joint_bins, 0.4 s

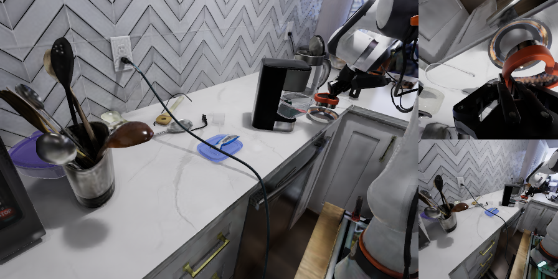R joints -32 13 -36 -116 34 147 -54, 620 284 101, 31 30 -90, -78 62 -6, 12. Camera -510 156 469, 70 47 -53, 59 -81 6

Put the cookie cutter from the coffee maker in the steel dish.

127 128 129 129 128 126 128 0
